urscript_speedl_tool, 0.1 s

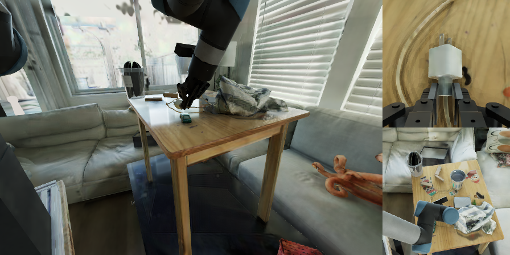R -16 112 478, -37 86 35, 69 0 73, 13. Camera 139, 0 39 92, 100 1 0

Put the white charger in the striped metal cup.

speedl(in_tool([-0.002, 0.001, 0.003, 0.00, 0.00, 0.00]), a=5)
rq_move(255)
